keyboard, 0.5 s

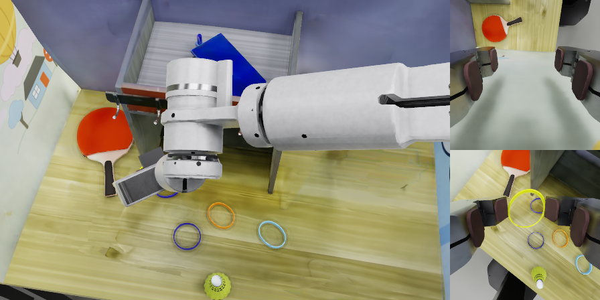R -153 860 386, -26 89 38, 89 7 44, 55. L -425 577 433, 2 100 -1, -15 -1 -99, 102. Camera 1092, 0 89 46, 100 0 0

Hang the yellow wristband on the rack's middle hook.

R> d61 r100 s3 i3 e26 j4 x1
